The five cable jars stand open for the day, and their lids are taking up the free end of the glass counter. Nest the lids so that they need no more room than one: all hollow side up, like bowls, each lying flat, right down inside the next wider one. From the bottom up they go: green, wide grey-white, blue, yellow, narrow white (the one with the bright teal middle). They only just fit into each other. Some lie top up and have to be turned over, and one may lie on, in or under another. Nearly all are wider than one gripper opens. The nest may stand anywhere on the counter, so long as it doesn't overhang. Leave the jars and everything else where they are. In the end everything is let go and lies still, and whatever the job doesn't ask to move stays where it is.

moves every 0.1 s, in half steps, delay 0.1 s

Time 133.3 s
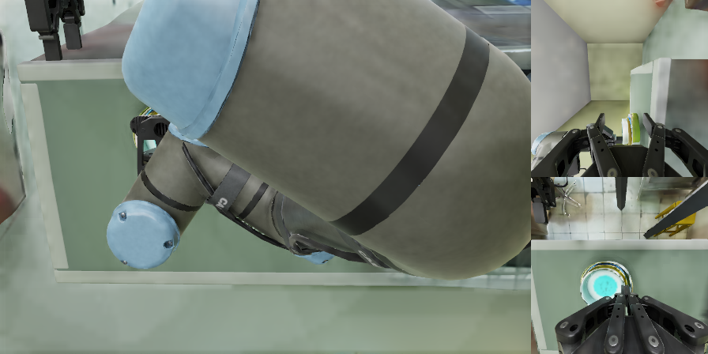C614 R450729166500600500600500505002 L404726196504500400500600500074

R500510500
R500506500
R500502500502502501522
R500502500502502501522
R500502500500500500521
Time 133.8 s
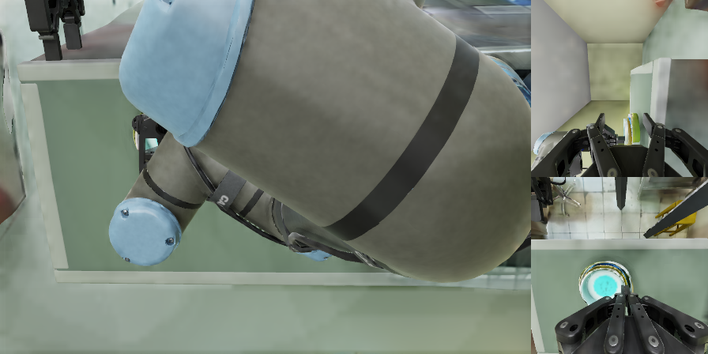C614 R450730166500600500600500504009 L404726196504500400500600500074

R500502500500500500509
hold
hold
hold
hold
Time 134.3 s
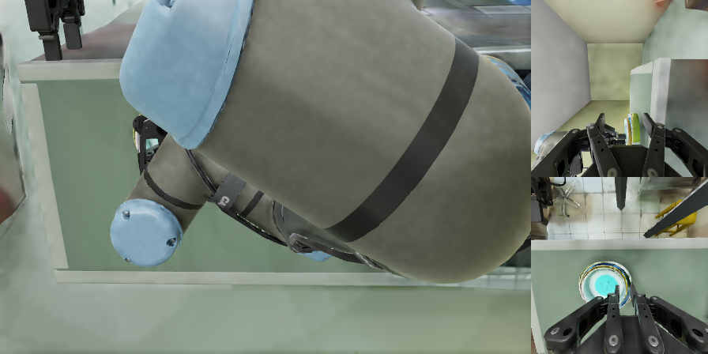C614 R450730166500600501600500504024 L404726196504500400500600500074

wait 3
R500488500
R499476502
R500464500
R498462499
R497474496
R497486496
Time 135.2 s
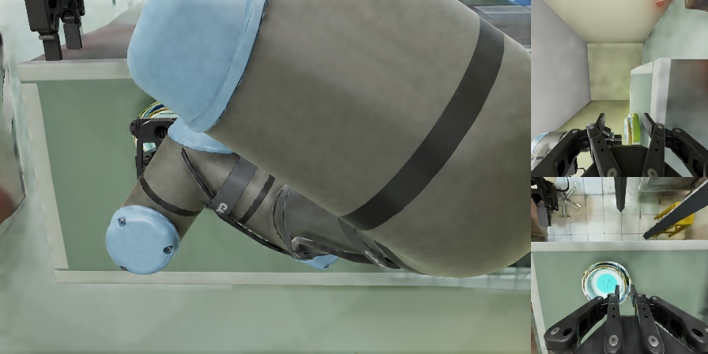C614 R450725167500600501600500504024 L404726196504500400500600500074

R497496496
hold
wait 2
R494488495498500499540
R490478489498500499540
R487472485500500500540
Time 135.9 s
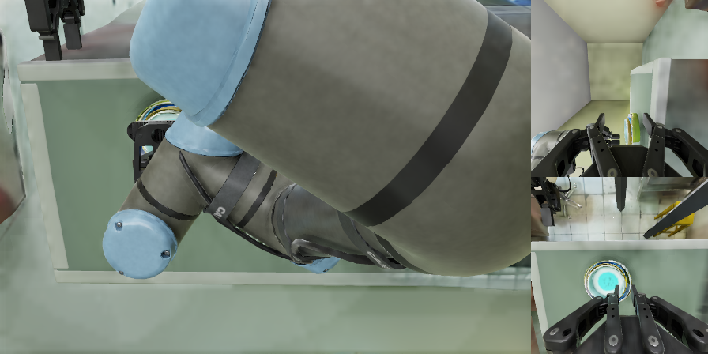C614 R449723166500600500600500504038 L404726196504500400500600500074

R487474485500500500540
R484474486500500500537
R486474487500500500525
R486474487500500500514
R487474485
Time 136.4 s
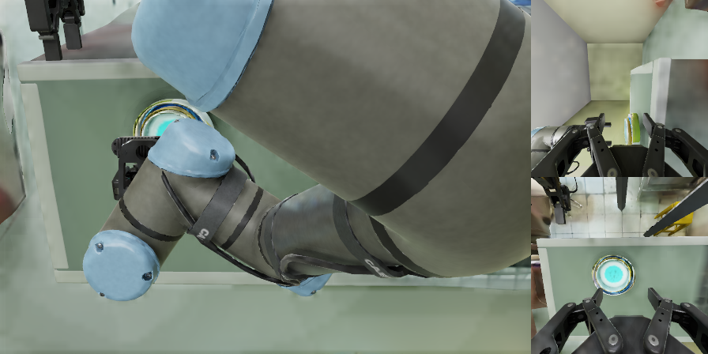C614 R446717163500600500600500504086 L404726196504500400500600500074

R485474484
R487474485
R486474487
R489474486
R491484491
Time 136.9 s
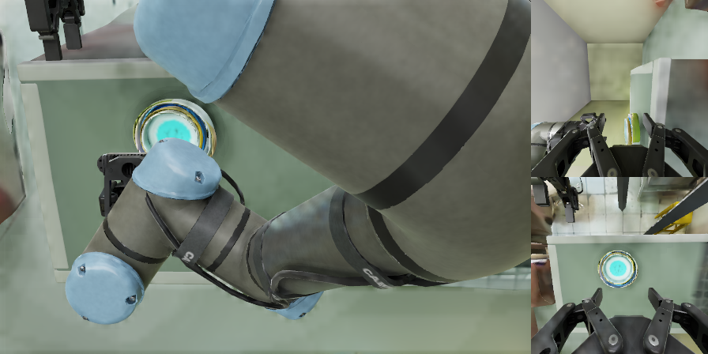C614 R443712159500600500600500504087 L404726196504500400500600500074

R497494496
hold
hold
hold
hold
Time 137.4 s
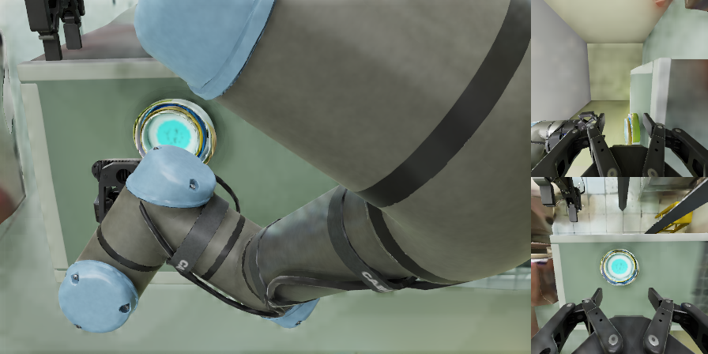C614 R443710159500600500600500504087 L404726196504500400500600500074

hold
hold
hold
hold
hold
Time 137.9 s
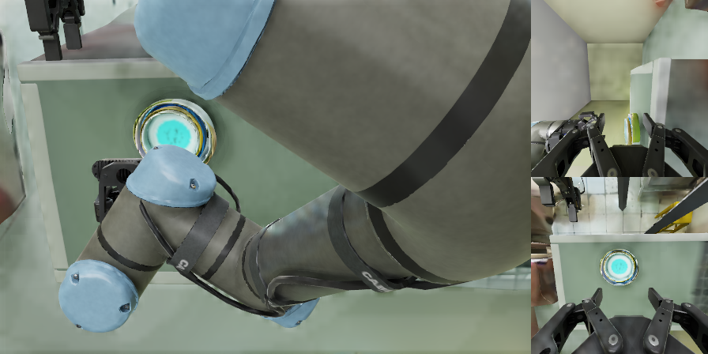C614 R443710159500600500600500504087 L404726196504500400500600500074

hold
hold
hold
hold
hold
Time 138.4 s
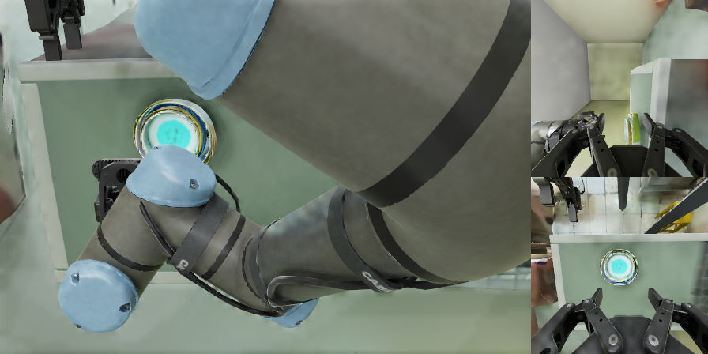C614 R443710159500600500600500504087 L404726196504500400500600500074

done
